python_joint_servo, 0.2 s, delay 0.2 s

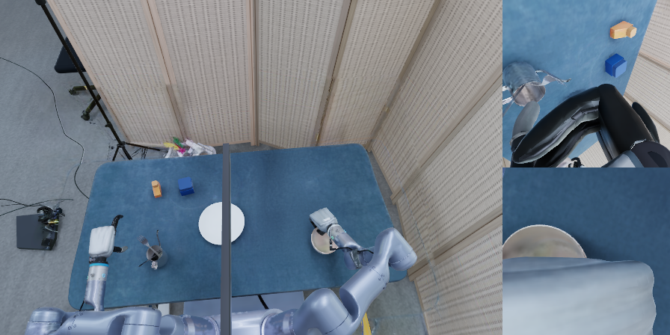R joints 36 -67 0 -88 -65 43 -19, 391 -330 69, -18 21 -96, 92 38 -9, 2, tips -9 103 96, -30 113 127, -29 79 78, -42 81 65, -57 77 56. L joints -8 -71 -7 -82 83 85 -4, 367 432 218, 55 -43 -72, 80 4 59, 104, tips 15 64 136, 28 156 142, 31 72 91, 42 74 73, 59 72 66. Camera -94 -32 1301, 55 -2 -83, -6 -100 -1
right.servo_j([0.626, -1.174, -0.008, -1.535, -1.132, 0.742, -0.337])
right.gripper.move(0.002)
right.move_thumb(-0.009, 0.103, 0.096)
right.move_index(-0.030, 0.113, 0.127)
right.move_middle(-0.029, 0.079, 0.078)
right.move_ring(-0.042, 0.081, 0.065)
right.move_little(-0.057, 0.077, 0.056)
left.servo_j([-0.145, -1.246, -0.121, -1.433, 1.457, 1.475, -0.063])
left.gripper.move(0.104)
left.move_thumb(0.015, 0.064, 0.136)
left.move_index(0.028, 0.156, 0.142)
left.move_middle(0.031, 0.072, 0.091)
left.move_ring(0.042, 0.074, 0.073)
left.move_little(0.059, 0.072, 0.066)

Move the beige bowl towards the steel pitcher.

right.servo_j([0.629, -1.172, -0.006, -1.536, -1.131, 0.741, -0.337])
right.gripper.move(0.000)
